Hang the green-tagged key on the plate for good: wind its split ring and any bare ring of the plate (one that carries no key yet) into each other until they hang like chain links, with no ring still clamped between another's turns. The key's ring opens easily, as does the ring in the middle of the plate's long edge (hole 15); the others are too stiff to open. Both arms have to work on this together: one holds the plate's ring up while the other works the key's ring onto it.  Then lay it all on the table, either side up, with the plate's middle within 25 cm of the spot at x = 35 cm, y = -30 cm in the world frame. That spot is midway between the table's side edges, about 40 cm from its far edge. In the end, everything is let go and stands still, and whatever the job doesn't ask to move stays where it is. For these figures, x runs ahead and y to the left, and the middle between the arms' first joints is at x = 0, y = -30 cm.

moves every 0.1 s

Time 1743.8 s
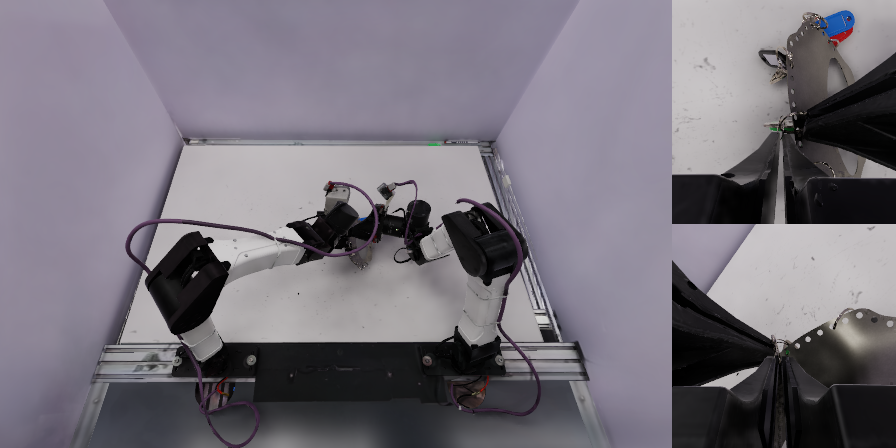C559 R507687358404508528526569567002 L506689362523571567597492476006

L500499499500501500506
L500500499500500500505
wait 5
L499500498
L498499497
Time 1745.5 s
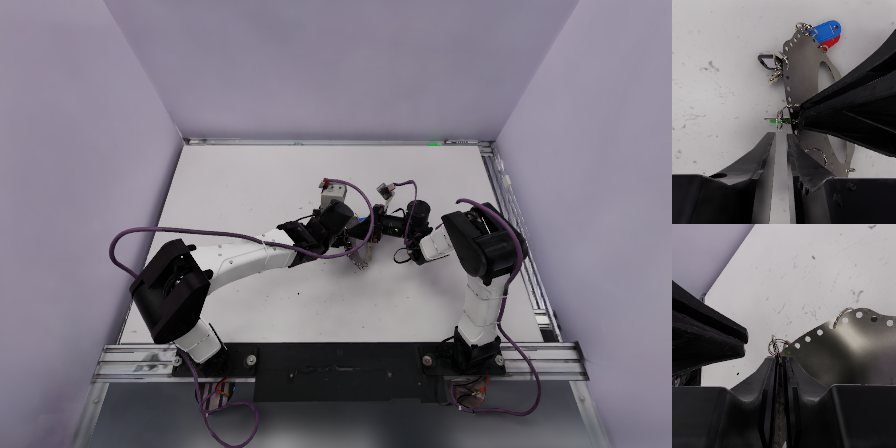C559 R507687358404508528525569567002 L505683361526568569596489475011

L495511493496500504500
L495510493497500504500
L496509494497500504500
L497507496498499503500
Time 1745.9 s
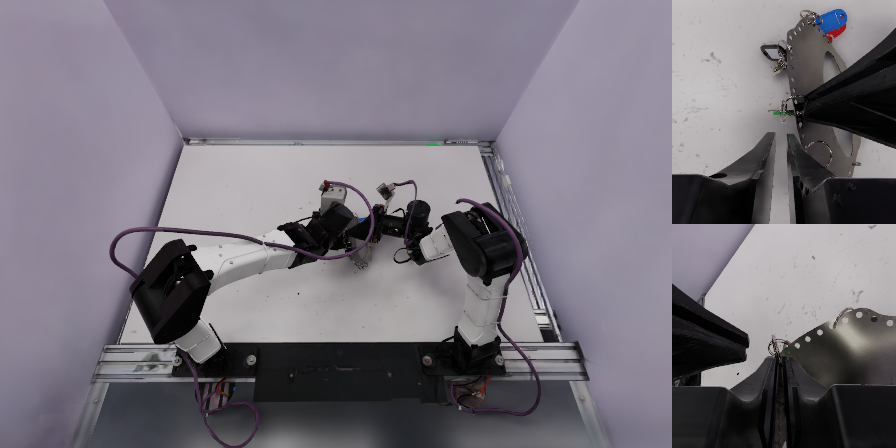C559 R507687358404508528525569567002 L504684359524570567596491474011

L498505499
L499503501
L499502502
L500501502
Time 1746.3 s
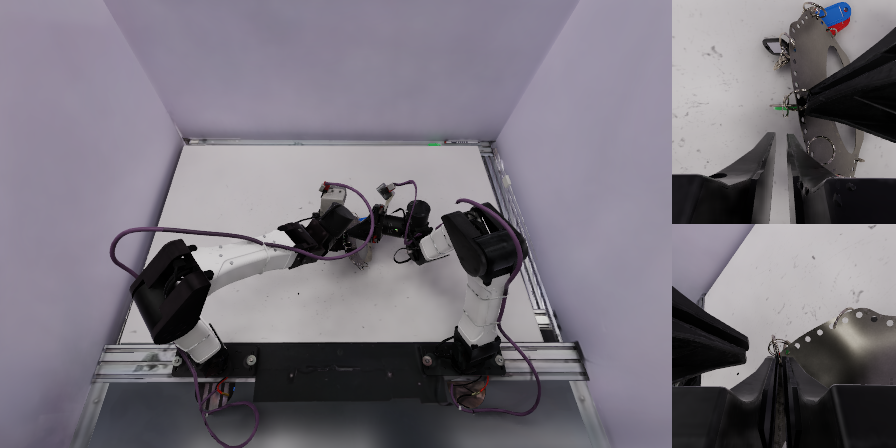C559 R507687358404508528525569567002 L503685358524571566596491475011

L500501502
L500501502
L500501502
L500501502
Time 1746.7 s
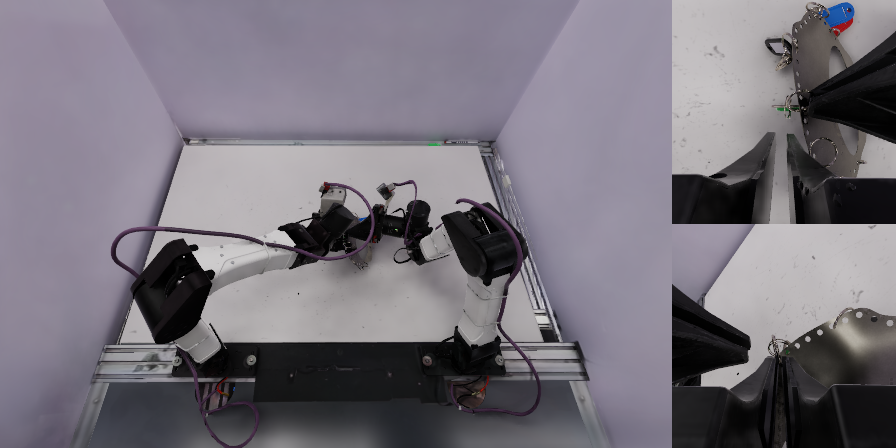C559 R507687358404508528525569567002 L503685359523571567597492476011

hold
L501498501
L501498501
L501498501
L499498501502507495500
L497499500503513492500
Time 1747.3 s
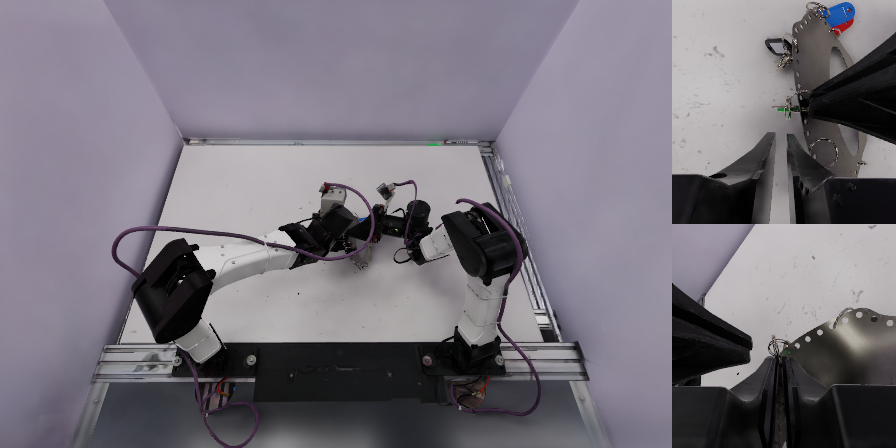C559 R507687358404508528525569567002 L503687358524571566596492474011

L496499499505518488500
L496492500507522485500
L502483503510524482500
L507480503511526481500
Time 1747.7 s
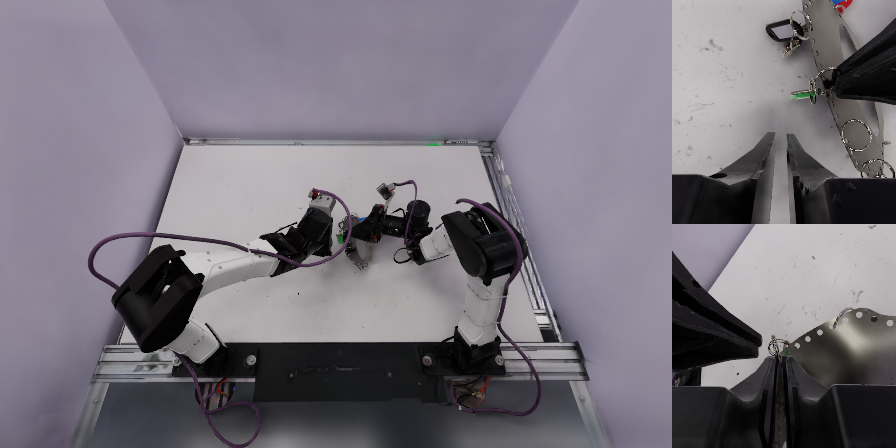C559 R507687358404508528525569567002 L498690357539567563591484461011

L509481502511527481500
L509482501511528481500
L509482500511528481500
L509481498512529480500
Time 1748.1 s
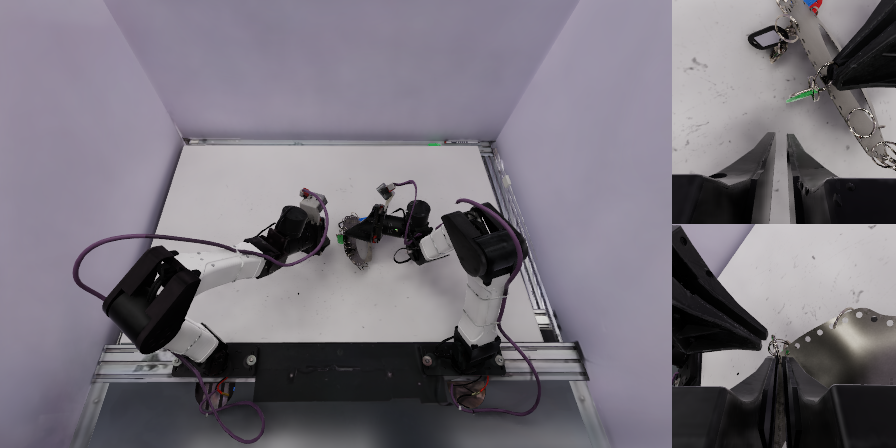C559 R507687358404508528525569567002 L497691358557560557581474447011

L510481497513529480500
L509484496513529481500
L509489495512529482500
L508490494512530482500
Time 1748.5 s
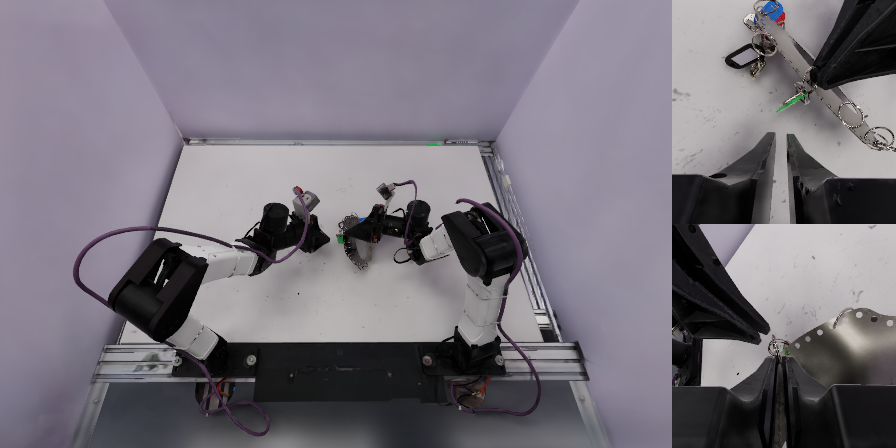C559 R507687358404508528525569567002 L498689359577544546561465429011

L507489494512530482500
L506488492513530482500
L506487491513530482500
L506486492514530482500
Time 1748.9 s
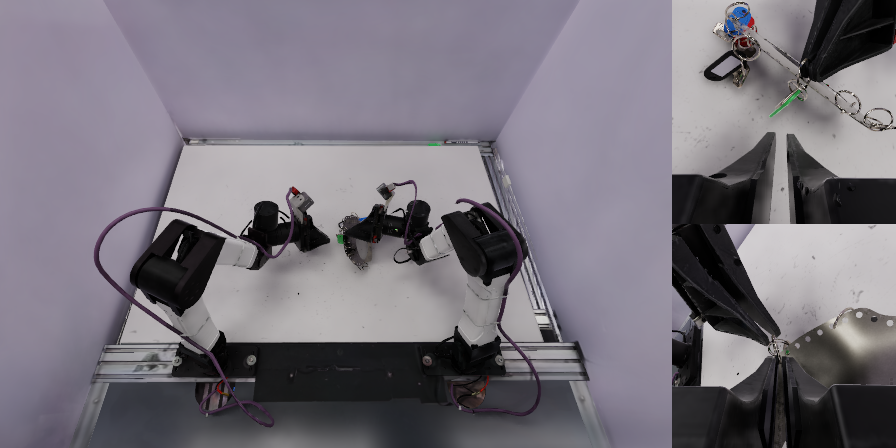C559 R507687358404508528525569567002 L498691359591531529540460418011

L505484494515529482500
L504481497516529481500
L503479496514522485500
L501480493511517489500
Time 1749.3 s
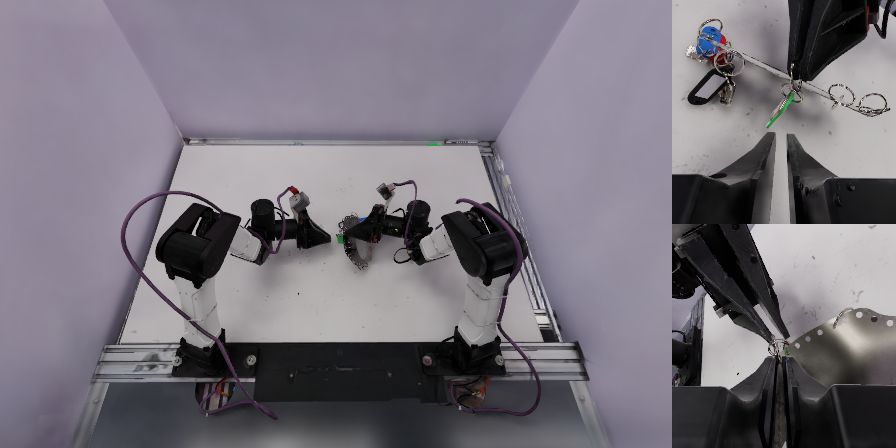C559 R507687358404508528525569567002 L499691360598516513518463409011

L500481491509511493500
L499484493507508496500
L498489496505506497500
L498492496503505498500
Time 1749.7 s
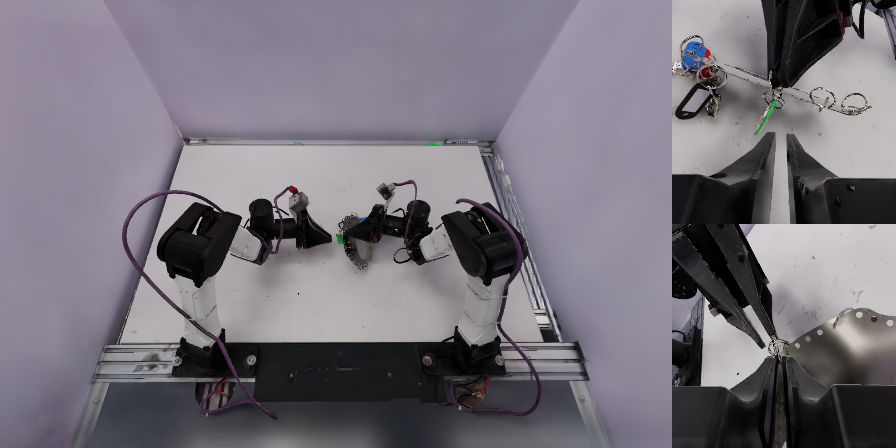C559 R507687358404508528525569567002 L500688358599511508512466407011

L498492498503504498500
L499494499502502499500
L499496500
L500498500
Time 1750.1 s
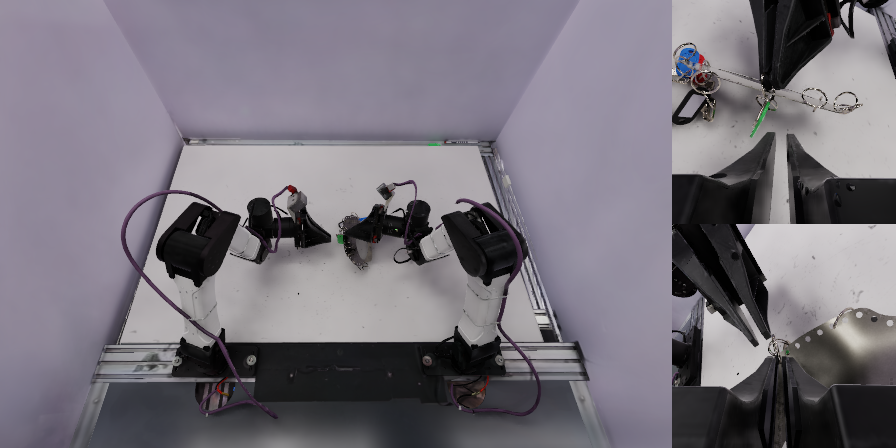C559 R507687358404508528525569567002 L499687357599510505508468406011

L500498501
L500498501
L500498501
L500498501
L500498501
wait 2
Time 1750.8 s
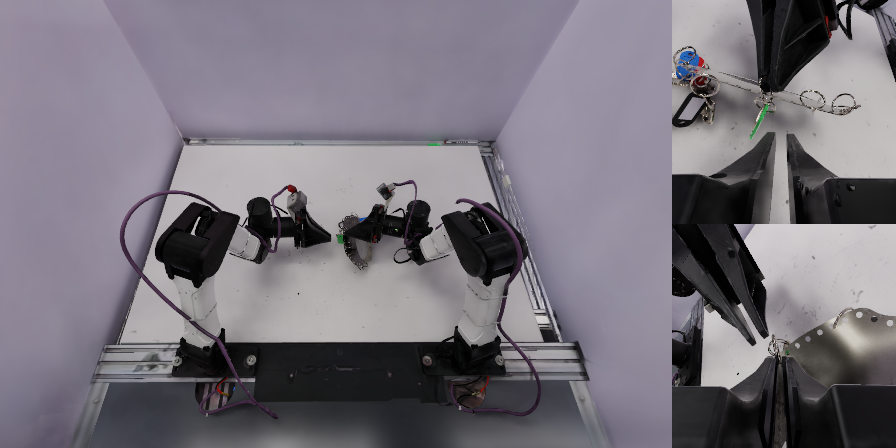C559 R507687358404508528525569567002 L499686357599510505508469405011

hold
L500502501
L500502501
hold
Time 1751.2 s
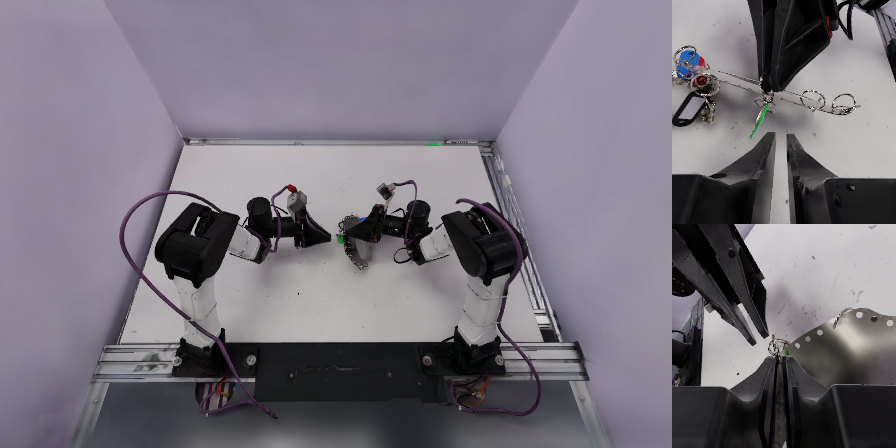C559 R507687358404508528525569567002 L499686357599510506509468406011

hold
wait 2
L501501501499502500500
L503501501497503500500
L504501501495504500500
